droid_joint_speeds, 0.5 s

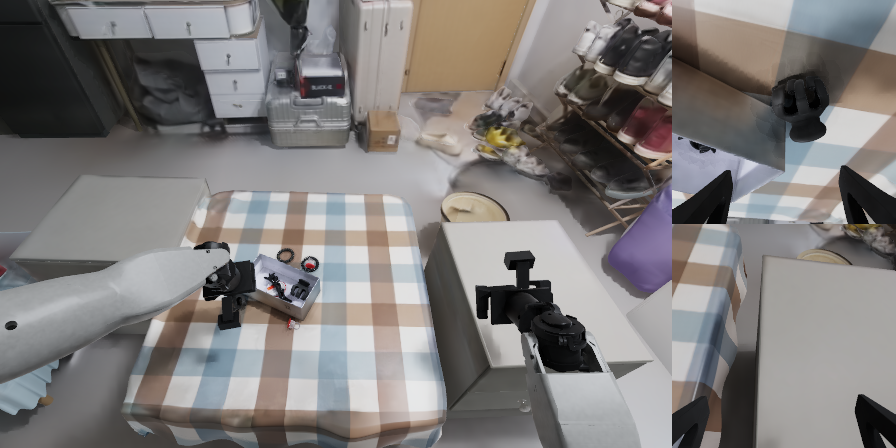R joints 12 -10 -3 120 0 -54 2, 537 -294 186, 81 -8 -58, 1 -99 15, 89. L joints 58 59 -87 -98 -56 -20 54, 585 293 96, 36 7 -93, -21 98 -1, 65. Torso joints -567. Base. Camera 157 57 783, 68 0 -73, 1 -100 2

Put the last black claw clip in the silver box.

[0.00, 0.00, 0.00, 0.00, 0.00, 0.00, 0.00, 0.01, -0.11, 0.02, 0.04, 0.04, -0.13, 0.00, -0.10, 0.27, 0.000, 0.000, 0.000, 0.000]
